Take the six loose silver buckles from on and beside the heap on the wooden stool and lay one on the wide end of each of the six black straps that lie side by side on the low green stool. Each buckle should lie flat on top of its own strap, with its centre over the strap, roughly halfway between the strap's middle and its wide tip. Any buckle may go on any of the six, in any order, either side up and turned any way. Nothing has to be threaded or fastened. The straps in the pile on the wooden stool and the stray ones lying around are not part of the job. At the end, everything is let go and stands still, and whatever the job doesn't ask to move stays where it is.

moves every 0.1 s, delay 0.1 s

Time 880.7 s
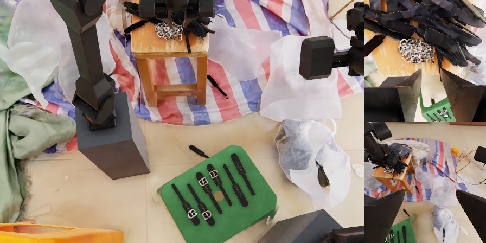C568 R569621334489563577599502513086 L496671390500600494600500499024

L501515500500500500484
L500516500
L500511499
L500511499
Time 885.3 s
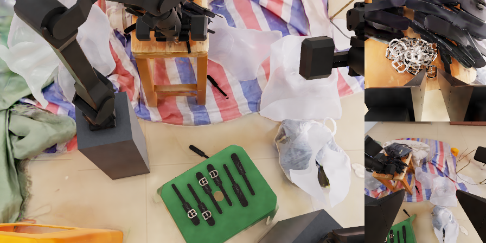C568 R569621334489563577599502513086 L495684388516596524599487489017

L501496495
L501492493
L500488493
L500491496
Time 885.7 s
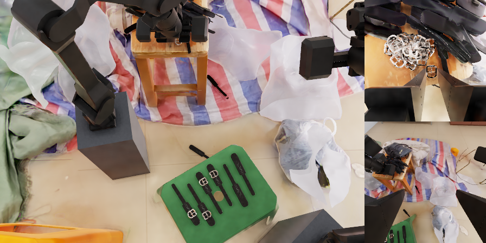C568 R569621334489563577599502513086 L495682385516596522598486488017

L499490497
L497487497
L497485496
L497485496
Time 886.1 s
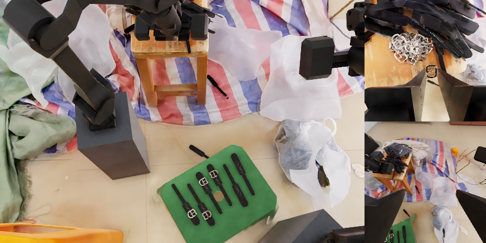C568 R569621334489563577599502513086 L495678384516596522598486488017

L496485496
L496485496
L498490498
L499496500
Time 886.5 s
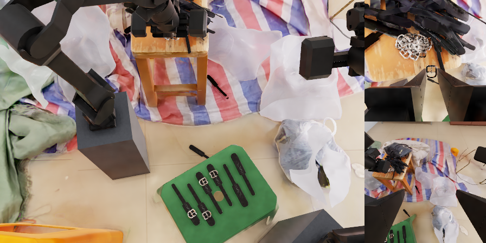C568 R569621334489563577599502513086 L494673382516596522598486488017

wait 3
L502500498500501500500
L511501495499504500500
L524502489498507501500
L537504482497511501500
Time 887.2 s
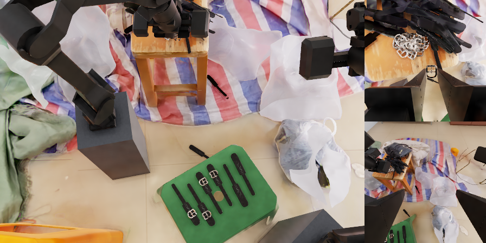C568 R569621334489563577599502513086 L497672381517596521598486485017

L546507473496515502500
L553509463495517503500
L557511452495519503500
L557515441495521504500
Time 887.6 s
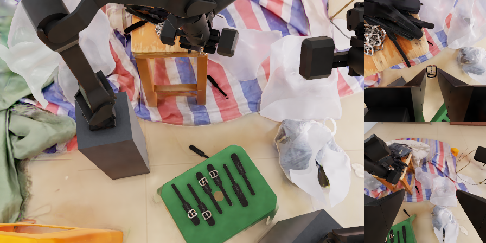C568 R569621334489563577599502513086 L512675371517598514594488468017

L554519430495522505500
L549522421496522506500
L540525412497522507500
L530527408497522507500
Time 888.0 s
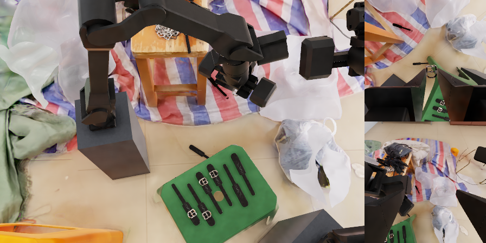C568 R569621334489563577599502513086 L535683340511599502579492439017

L519527408498522506500
L507527412499520506500
L499526419500518505500
L493525429500515505500
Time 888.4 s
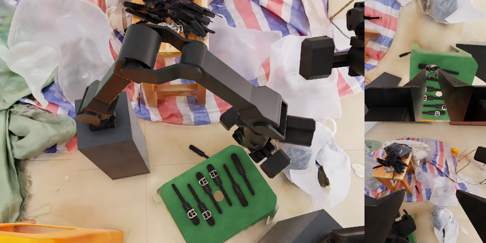C568 R569621334489563577599502513086 L540694305502600498558497418017

L490521442500512504500
L490515458501509503500
L493509476501505502500
L497503491
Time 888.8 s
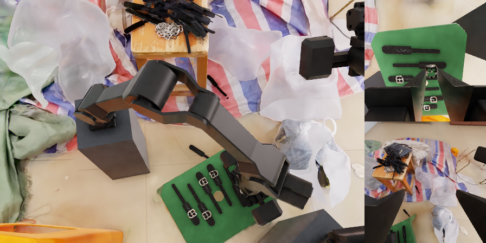C568 R569621334489563577599502513086 L536702284497600498544500410017

hold
hold
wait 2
L500506500
L501512499500501500500
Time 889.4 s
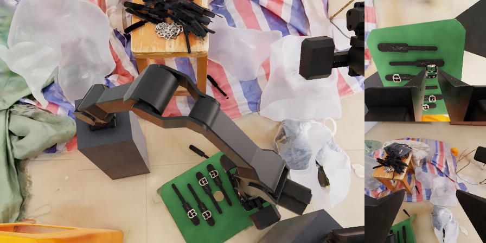C568 R569621334489563577599502513086 L536702283496600499544500410017

L500516499
L500514499
L499511500
L499509500
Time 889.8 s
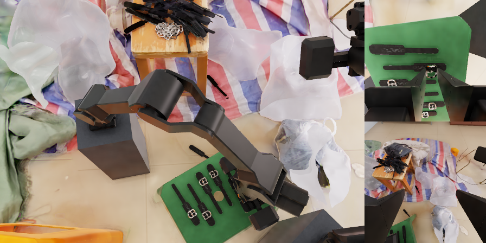C568 R569621334489563577599502513086 L536708283496600499544500410017

L499509500
L499507500
L499504500
L500502500500501500514
